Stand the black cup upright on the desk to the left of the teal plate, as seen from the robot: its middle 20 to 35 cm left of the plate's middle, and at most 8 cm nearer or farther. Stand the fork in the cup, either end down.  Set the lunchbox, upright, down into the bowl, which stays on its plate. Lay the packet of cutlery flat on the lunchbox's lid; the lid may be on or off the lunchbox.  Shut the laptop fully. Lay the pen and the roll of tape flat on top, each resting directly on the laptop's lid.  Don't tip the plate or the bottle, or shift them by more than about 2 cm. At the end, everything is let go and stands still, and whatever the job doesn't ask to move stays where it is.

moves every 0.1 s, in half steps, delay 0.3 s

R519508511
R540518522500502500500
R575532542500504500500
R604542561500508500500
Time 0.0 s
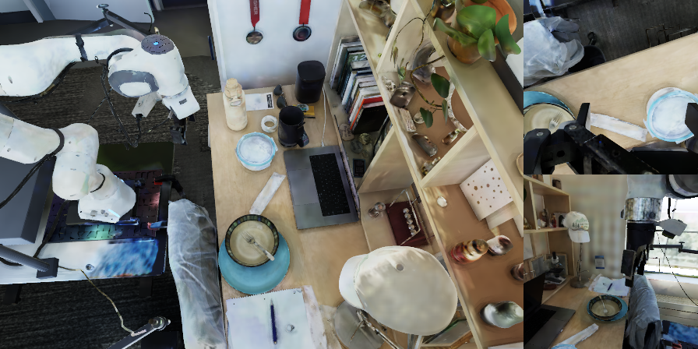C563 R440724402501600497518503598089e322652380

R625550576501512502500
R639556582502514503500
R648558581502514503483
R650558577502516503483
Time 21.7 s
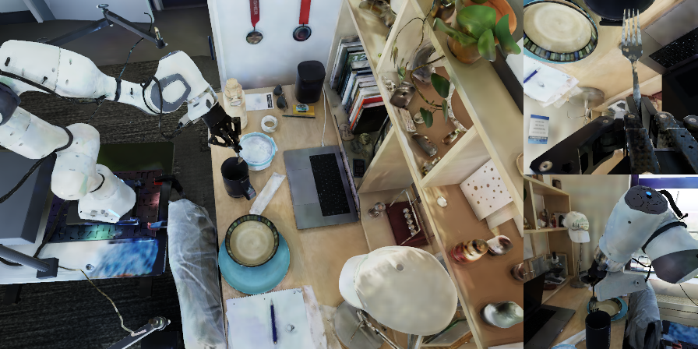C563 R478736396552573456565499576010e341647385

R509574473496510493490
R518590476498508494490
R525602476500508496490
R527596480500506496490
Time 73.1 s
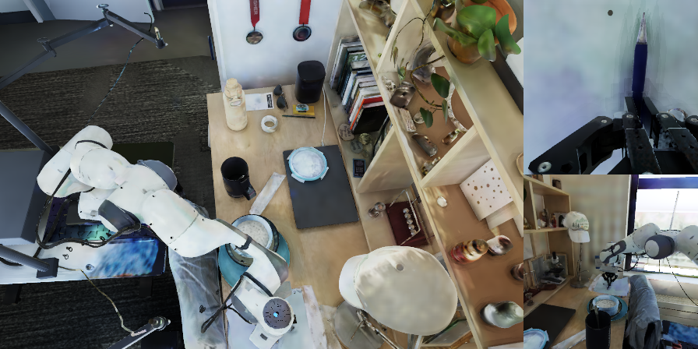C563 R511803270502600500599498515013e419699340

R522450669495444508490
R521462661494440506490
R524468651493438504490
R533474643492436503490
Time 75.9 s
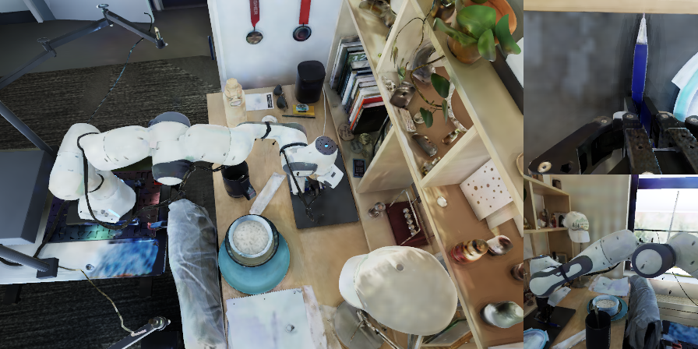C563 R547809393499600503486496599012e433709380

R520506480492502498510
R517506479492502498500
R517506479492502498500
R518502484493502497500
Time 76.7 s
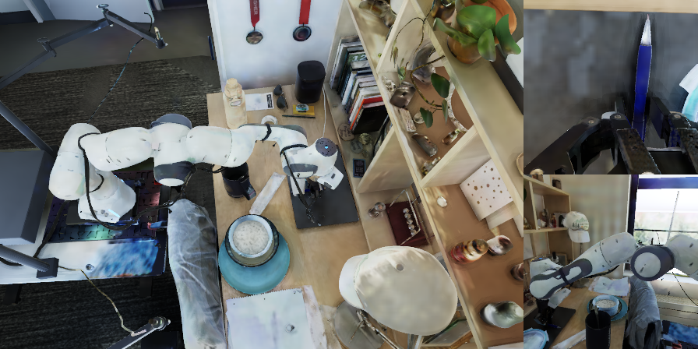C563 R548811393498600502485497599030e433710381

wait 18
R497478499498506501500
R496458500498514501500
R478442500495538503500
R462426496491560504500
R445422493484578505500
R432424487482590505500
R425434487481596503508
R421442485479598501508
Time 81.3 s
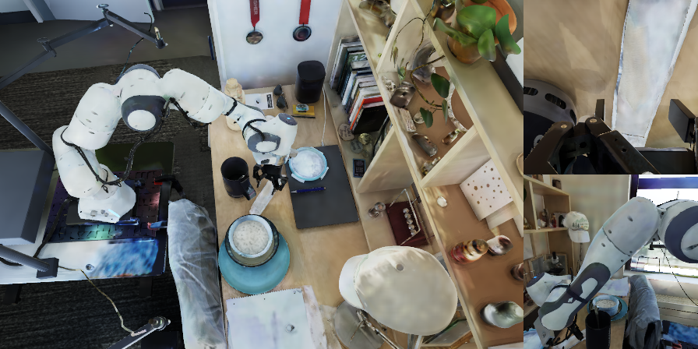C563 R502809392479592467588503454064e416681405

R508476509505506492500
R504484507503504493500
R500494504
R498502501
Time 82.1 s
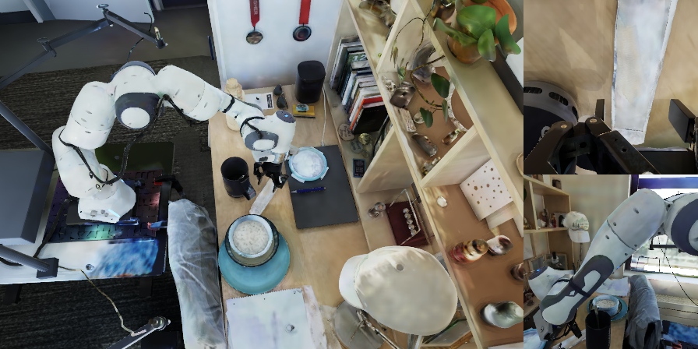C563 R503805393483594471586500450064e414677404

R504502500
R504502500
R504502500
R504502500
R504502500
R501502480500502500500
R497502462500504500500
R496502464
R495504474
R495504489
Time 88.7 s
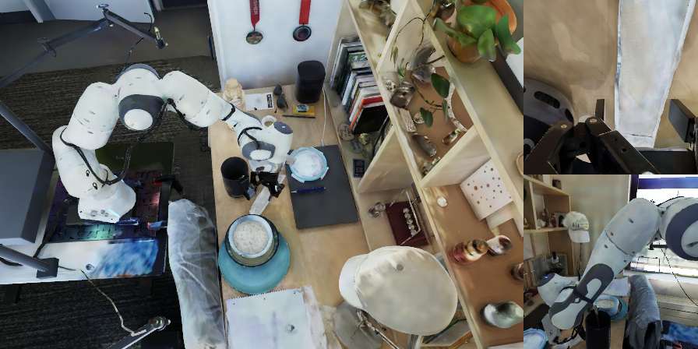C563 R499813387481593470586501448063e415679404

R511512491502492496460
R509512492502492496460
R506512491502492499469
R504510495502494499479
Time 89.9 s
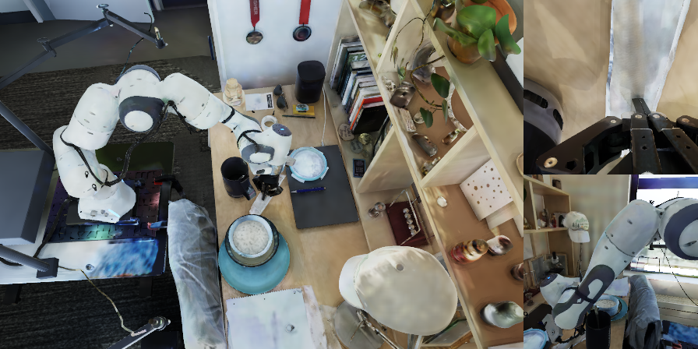C563 R500814385484594470588500452000e416680403

R497502502
R497502502
R497502502
R497502502
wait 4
R498498501
R498496501
R498496501500502500540
R498496501500502500540
R498496501500502500540
R500496500500500500540
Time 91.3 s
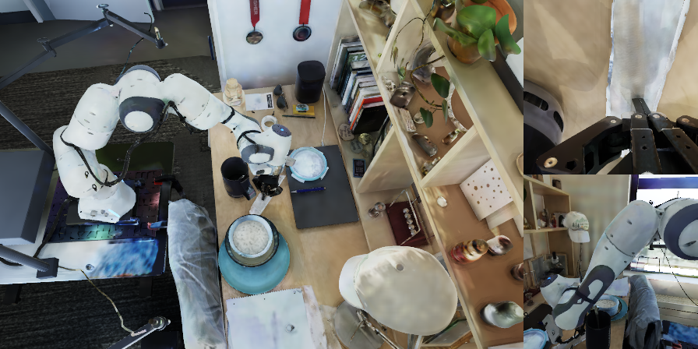C563 R500814386484594470588500452001e416680403

R499496498500500500540
R501496497500500500531
R503494498500500500521
R508490497500500500512
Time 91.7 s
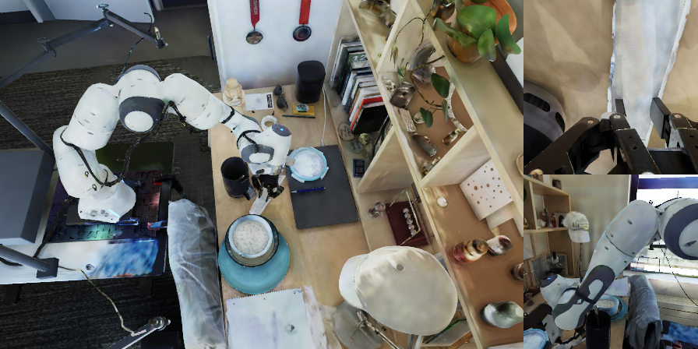C563 R500815386484594470588500452036e416680403

R513484499
R513484499
R513484499
R508486497
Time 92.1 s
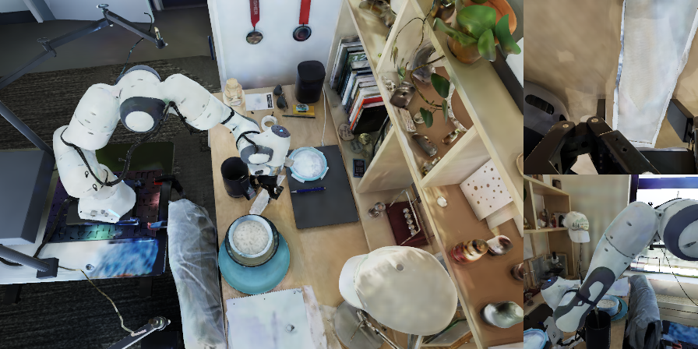C563 R498816386483594470588501452062e416680403

R503490498
R499492498
R494496499
R493496500
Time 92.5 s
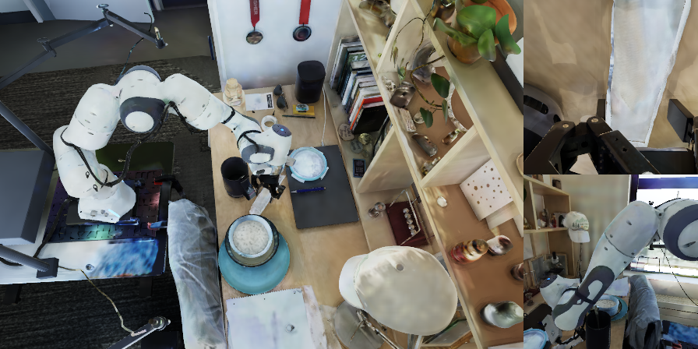C563 R500815386484594470588500452062e416680403

R497498509501504502500
R501500521500506500500
R505504526500506500500
R507508529500508500500
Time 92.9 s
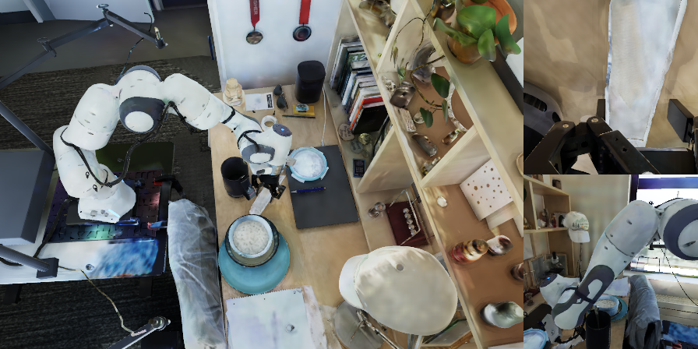C563 R500814386484594470587500451062e416680403

R506514527500508500500
R505518523500506500500
R504520517500504500491
R504522514500504500491
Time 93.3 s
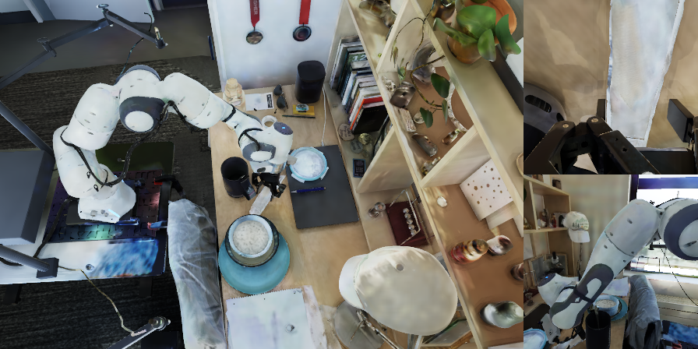C563 R501813387483594471587500450062e416680403

R503520512500504500460
R505518511500504500460
R505518511500504500460
R505516511500504500460
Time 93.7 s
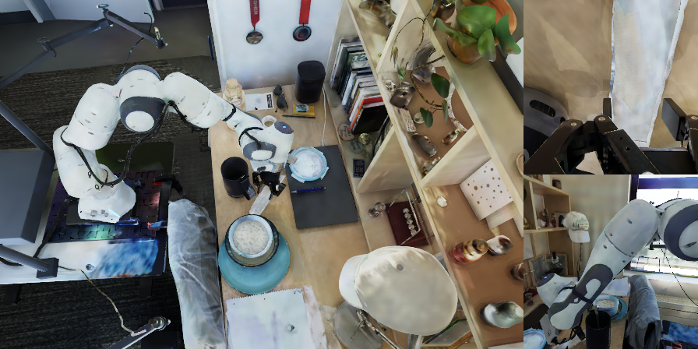C563 R501813388483594471586500449051e416680404

R504516509498502501470
R503512508498502501480
R500510504500500500490
R498510504
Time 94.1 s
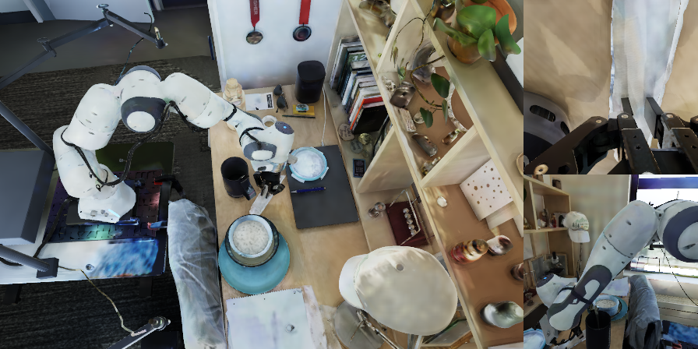C563 R501814389482594471586500448015e417681404

R498510504
R498508504
R498508504
R498508504
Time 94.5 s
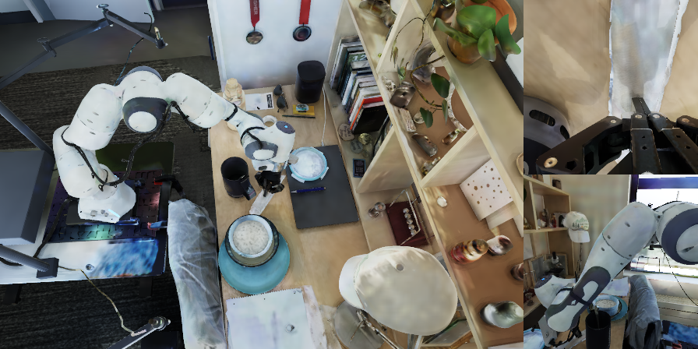C563 R502814389482594471585500448000e417682404

R498508504
R498508504
R498508504
R498508504
R498508504
R498508504
R498508504
R498508504
R498508504
R498508504
R498508504
R498508504
R498508504
R498508504
R498508504
R498500501500500500520
R500490500500500500520
R506480513508500495540
R512470523515500490530
R525466539527500483536
R533464550535496477527
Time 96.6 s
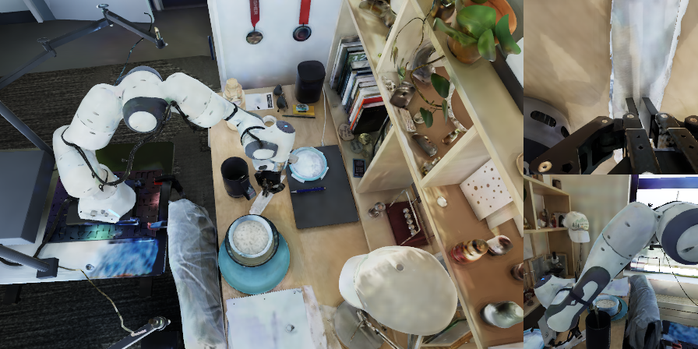C563 R502814390482594471585500448016e417682404

R530468547537496476520
R521472536535494477511
R512480523529494482500
R505486516524494485500
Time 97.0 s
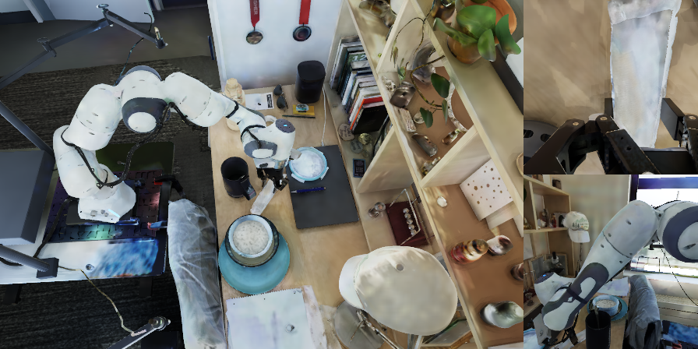C563 R506814398488598482584500446054e417681403

R500490507518494488500
R498492504512494490500
R498490497509494492500
R498490494506494494500
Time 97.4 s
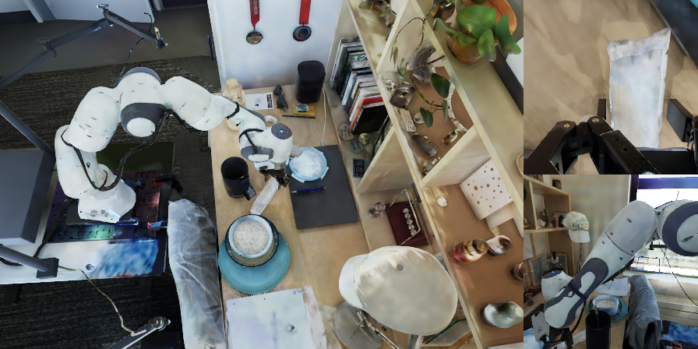C563 R510815403496600495584501445060e417680400

R499490491506494494500
R500490488503494493500
R500490488503492493500
R498490489503492493500
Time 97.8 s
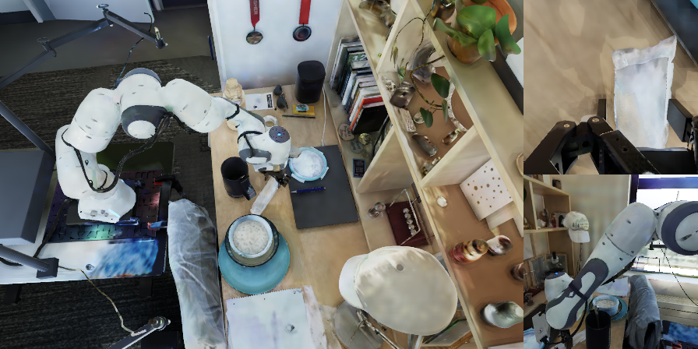C563 R510817405497600499584502445060e417680399

R497490488502494496500
R495490489502494496500
R495490489502494496500
R495490489502494496500
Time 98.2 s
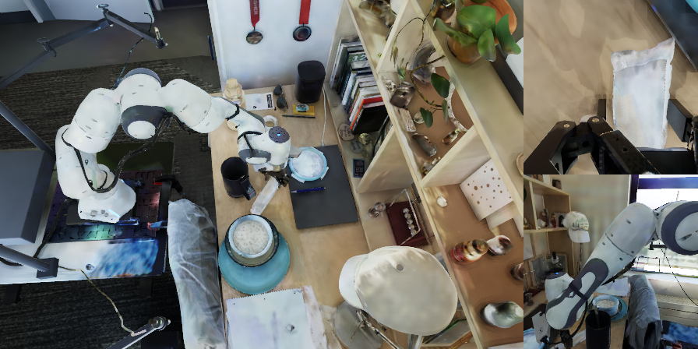C563 R510817405498600499584501446060e418680399

R493490490
R493490493
R493490497
R497490502
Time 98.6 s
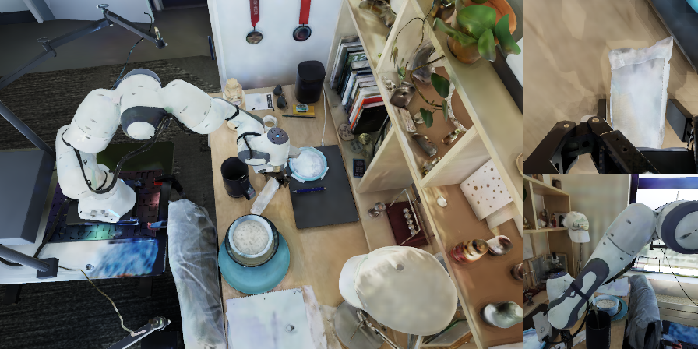C563 R511817404500600500585500448060e417679398

R500490504
R502492503
R503496501
hold
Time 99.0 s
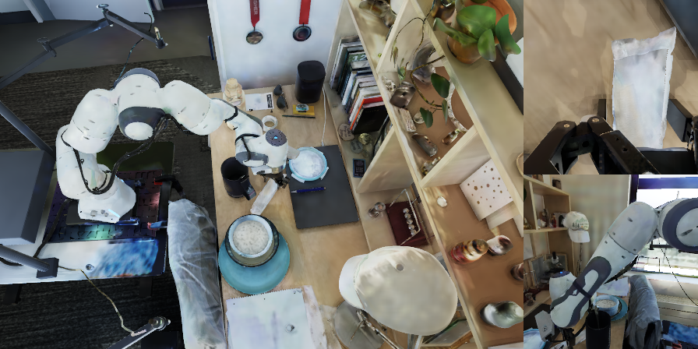C563 R509816403500600500585500448060e417678397

hold
hold
R503504498
R505504497
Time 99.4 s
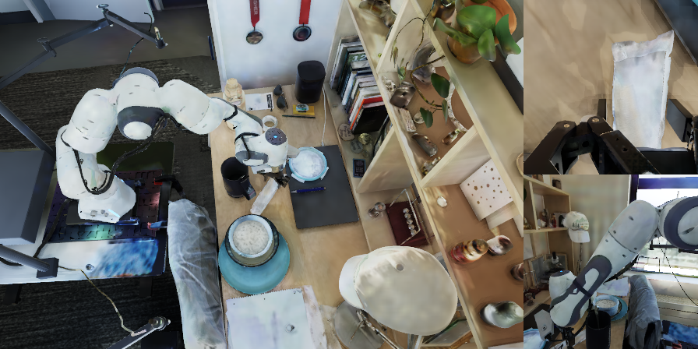C563 R510816403500600501586500448060e416678397

R505506497498500501495
R505506497498500501495
R505506497
R505506497
R505506497
R505506497
R505506497
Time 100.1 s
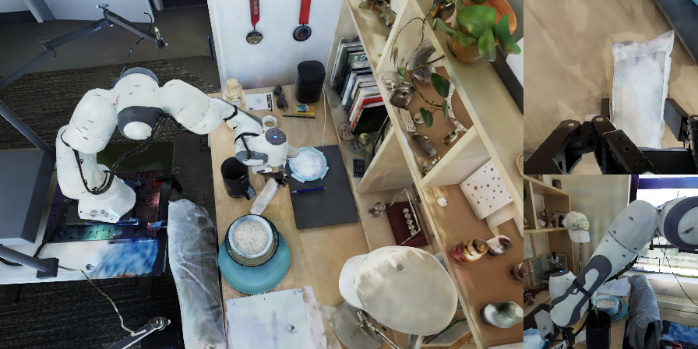C563 R509816403500600501586500448055e416678397

R505504497
R506504498
R506502498
R506500498500500500460
R503500498500500500460
R502500499500500500460
R499498498500500500460
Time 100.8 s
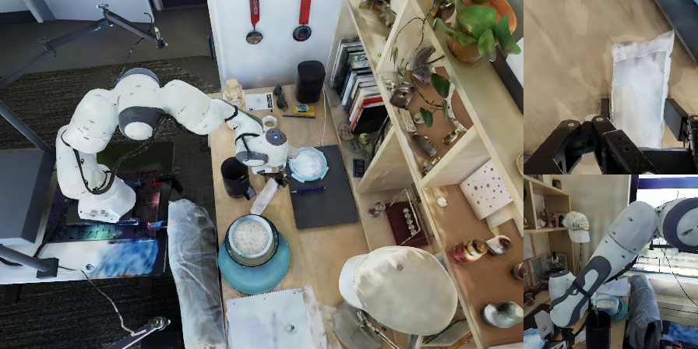C563 R510816403500600500586500448054e417678397

R497500499500500500460
R497500499500500500460
R497500499500500500460
hold
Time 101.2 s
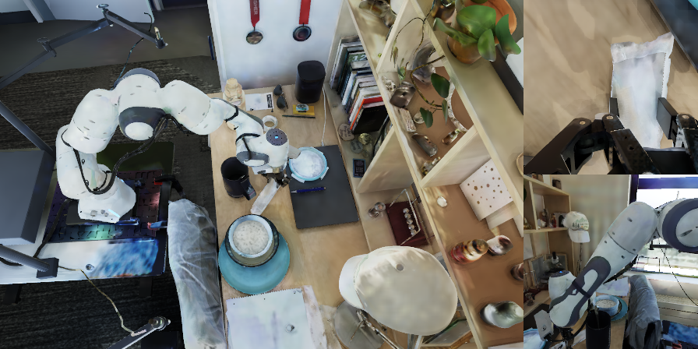C563 R510816403500600500586500448041e417679397

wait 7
R496486524
R494472547
R495462558500482500490
R497452562498466501490
R499446550500442500490
R503444538501426502490
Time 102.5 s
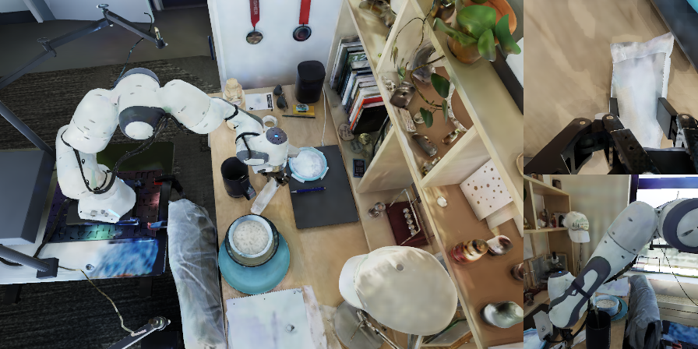C563 R510816405500600500586500449041e417678398

R506444527501416502490
R508446523501410502490
R510450520503408501490
R510452520503406501490
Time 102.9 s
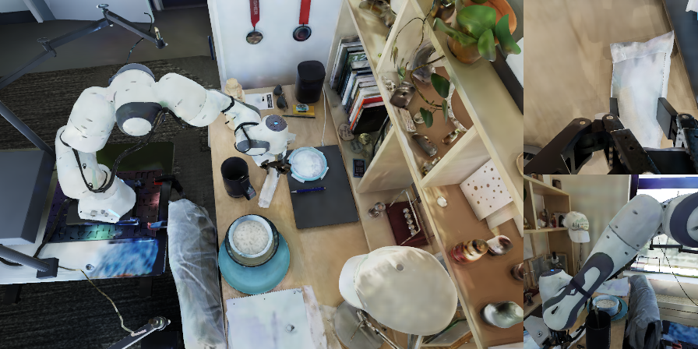C563 R510810413500600499597500476041e414676399

R510454520503406501490
R511454521501406502490
R515454524501406502490
R519456526501406502490
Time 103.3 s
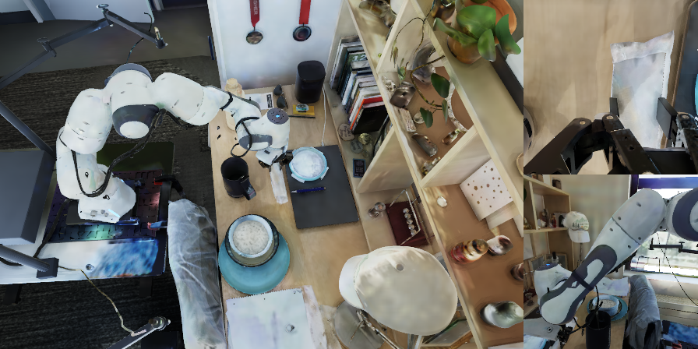C563 R512804415500600499597500522041e414674396

R526458529503406501490
R531462530503408501490
R544468536501426502490
R557474544501444502490
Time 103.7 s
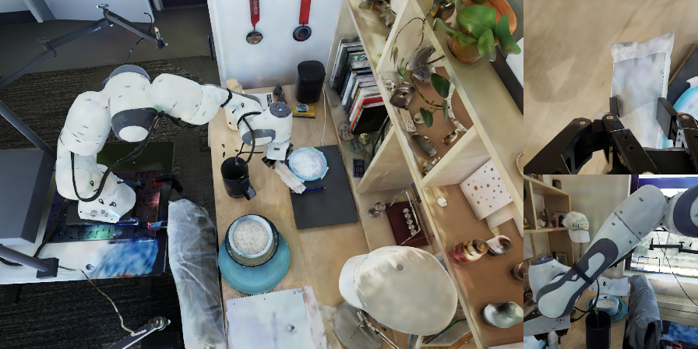C563 R513799418500600499576500565041e414673393

R574492555501466502490
R587508561503482501490
R584532555502490499490
R574548548
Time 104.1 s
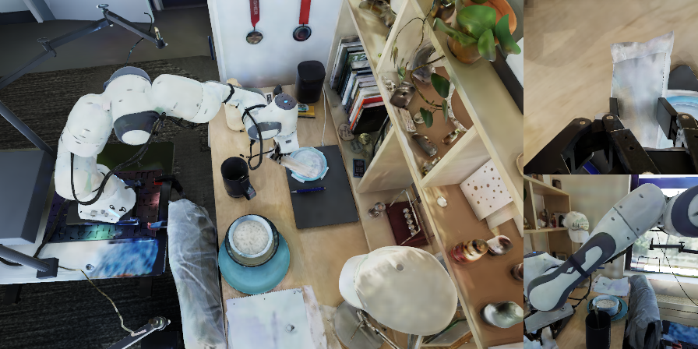C563 R518794422500600499548501588041e415675392

R554558536
R537560528
R527550520
R520538516
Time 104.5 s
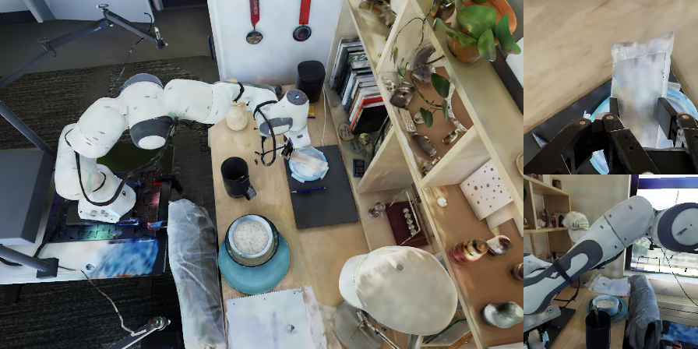C563 R527797428500600500544500590041e421684395

R519526514
R517520515
R517514515
R516512514
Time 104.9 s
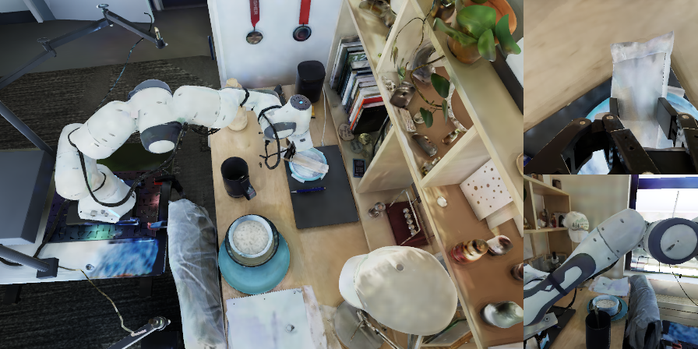C563 R529805429498600500543501590041e425691396

R516510514500498496517
R516506514500498496517
R516504514500498496517
R516502514500498496512
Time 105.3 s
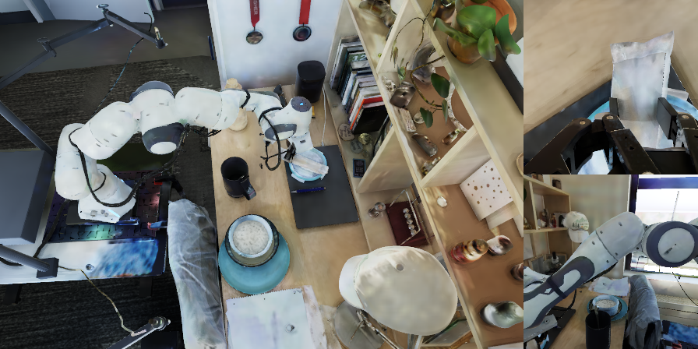C563 R529807429498600500543501590041e426692396

R516502514
R515502512
R512504511
R509504506
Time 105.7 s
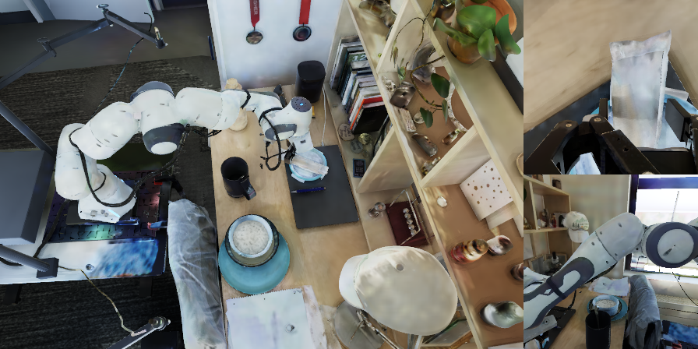C563 R529807429498600500543501590058e426693396

R507502503
R504502500
R503500498
hold
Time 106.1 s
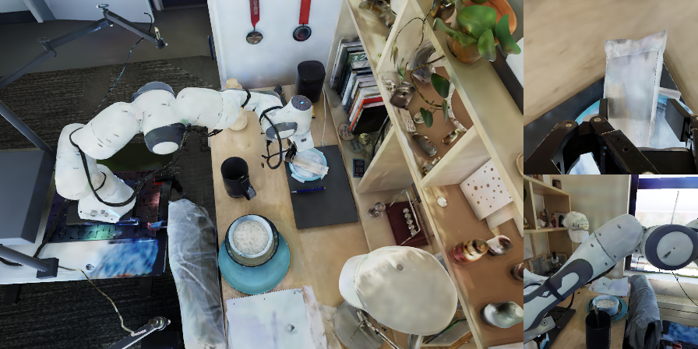C563 R531808431499600500542501591058e426694397

hold
hold
hold
hold
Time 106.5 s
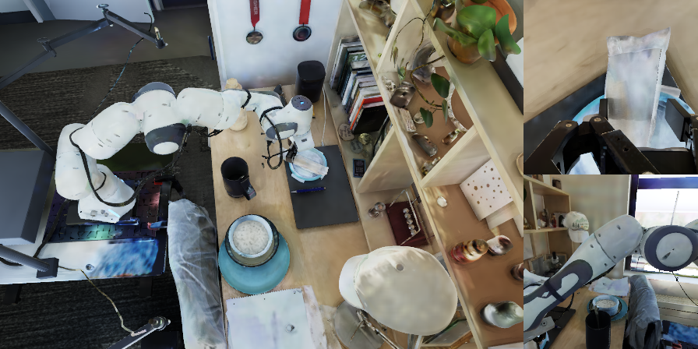C563 R531808431500600500542500591058e426694397

R497476502503504501500
R493452504503506501500
R477438531511522502500
R456430557520538506500
R430440583531556511508
R409452599539570515508
R402470602542578521517
R400484600542582525510
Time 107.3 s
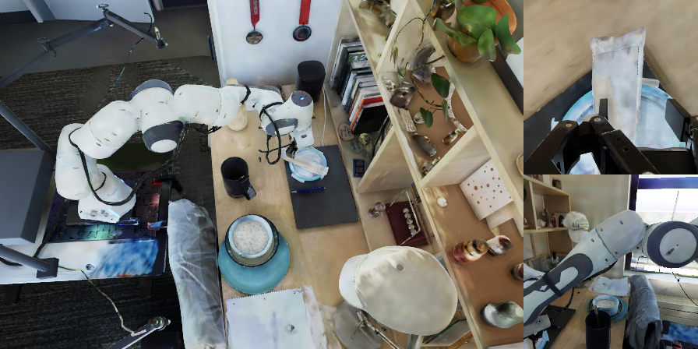C563 R532801435501600505552495585059e425691397

R402498595541582531519
R403506594542582535510
R408516590539576534511
R412520588537570535500
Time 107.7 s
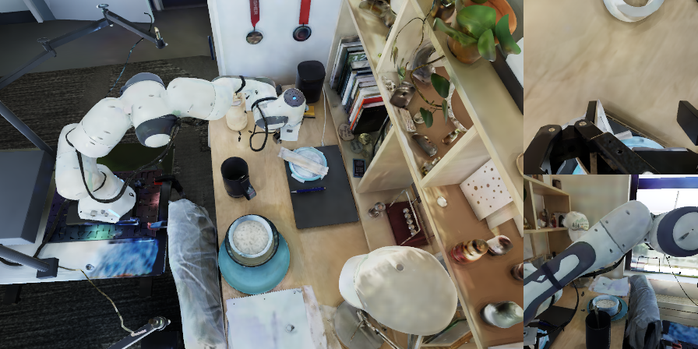C563 R523798452499597525580486558077e422685398

R422516574527554530500
R433512562521542525500
R454502539513528516500
R469494522509518511500
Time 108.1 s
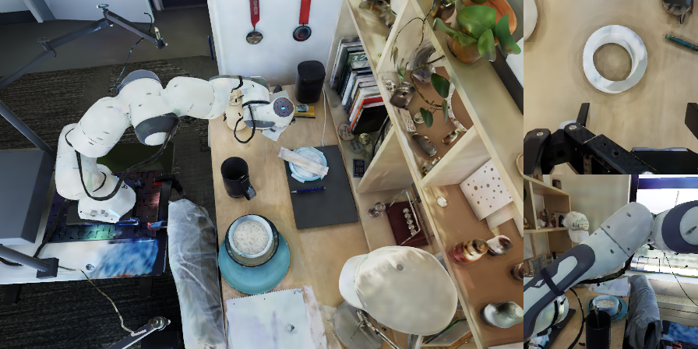C563 R512803467497590543597492524088e421684398

R480490510507510507500
R484488505506508506500
R486488504506506506500
R486488504505506504500
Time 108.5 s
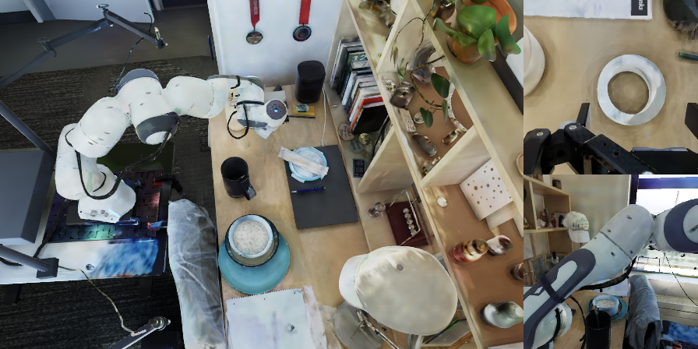C563 R507806473496588548599498512088e420684399

R486488504505504504500
R488488500
R492490498
R495492496
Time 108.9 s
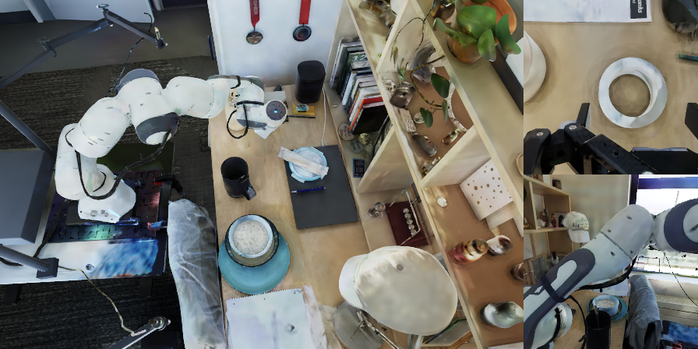C563 R506805473496587549600499509088e420684399

R496494498
hold
hold
hold
